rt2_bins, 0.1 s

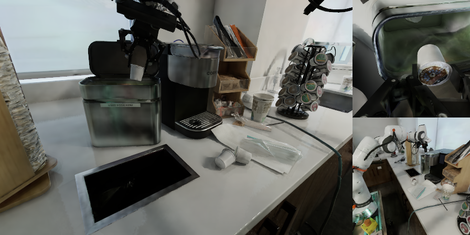R 795 259 260, 31 11 -95, 51 82 26, 49. Camera 267 487 351, 73 -54 -43, -58 -81 4

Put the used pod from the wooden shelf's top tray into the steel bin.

0 130 130 118 128 128 128 231
